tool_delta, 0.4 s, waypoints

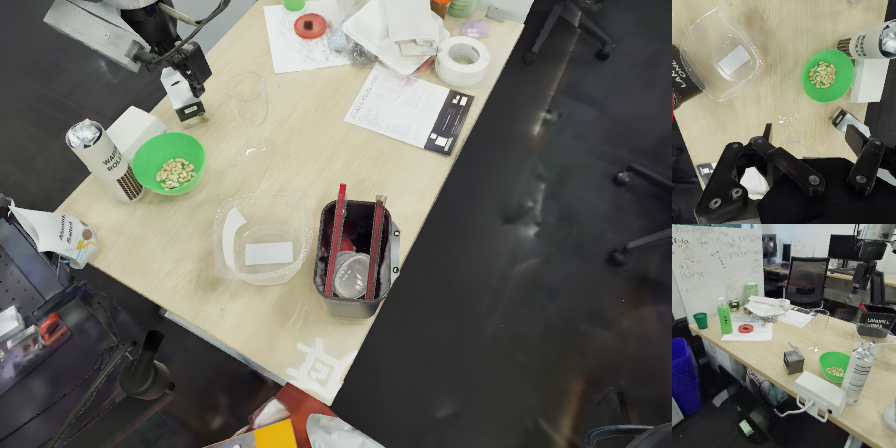R -250 514 516, -1 100 5, -85 -4 53, 90. Camera 845, 1 89 46, 100 -1 0

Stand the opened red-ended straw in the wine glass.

R448334542502503474500
